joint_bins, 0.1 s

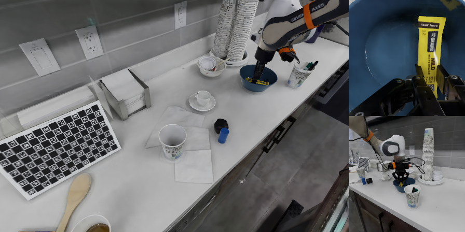R joints -17 23 2 -111 0 134 -44, 595 -162 49, -1 1 -100, -49 87 2, 22. Camera 273 600 581, 52 -43 -74, -63 -78 1

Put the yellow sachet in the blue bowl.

128 128 128 128 128 128 128 61
